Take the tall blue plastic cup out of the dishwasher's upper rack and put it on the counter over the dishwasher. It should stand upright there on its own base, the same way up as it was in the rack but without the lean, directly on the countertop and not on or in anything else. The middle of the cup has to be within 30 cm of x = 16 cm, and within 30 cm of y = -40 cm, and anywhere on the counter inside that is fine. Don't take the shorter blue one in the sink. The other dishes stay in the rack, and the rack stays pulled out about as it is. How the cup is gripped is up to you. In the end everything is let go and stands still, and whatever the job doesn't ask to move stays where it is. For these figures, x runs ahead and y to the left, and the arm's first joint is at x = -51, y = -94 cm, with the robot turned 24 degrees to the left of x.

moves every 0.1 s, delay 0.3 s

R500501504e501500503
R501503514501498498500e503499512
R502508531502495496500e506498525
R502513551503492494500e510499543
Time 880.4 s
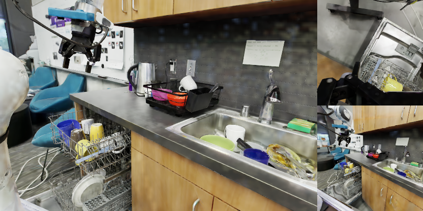C516 R430520410482595475404489527088e417431313

R501520571504489492500e513501561
R497529588505486490500e514505578
R490539603505483490500e513512591
R480549613506481490500e510521601
R468559619507479491500e505531607
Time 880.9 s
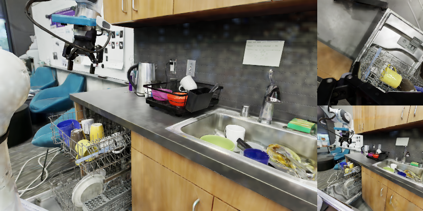C516 R430524423489597479402493520088e418431322

R475545588505485494500e503527581
R468551588506485494500e498536580
R459557590508484495500e493544579
R445567596510481495500e487555582
R455554572507486496500e489545563
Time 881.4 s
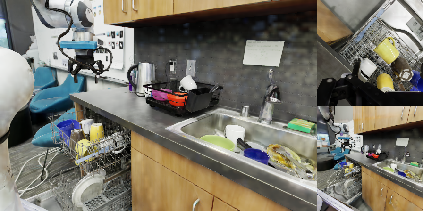C516 R420542459502599488400502498088e420437352

R449562568506486497500e486553562
R446565564507486498500e484557558
R439569563509485499500e481563555
R436571556509485500500e479565550
R441566546508487501500e480562542
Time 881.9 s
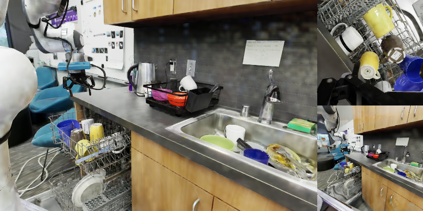C516 R401563484507600500403507478088e416452375

R454554536506490500500e483553532
R470536527505494500500e488539521
R486518519503497499500e494524513
R496505514
R501499510
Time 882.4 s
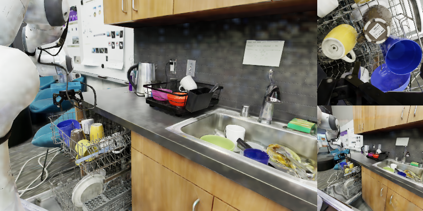C516 R379587499505599510408508462088e410470389

R502498506
R503500504
R503501502
R502502501
R502502500
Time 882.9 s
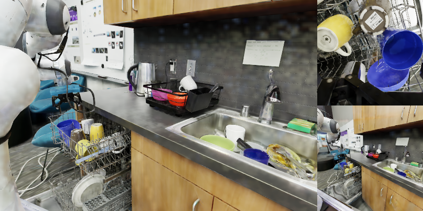C516 R376589503504599513409509460088e408475392

hold
hold
hold
hold
hold
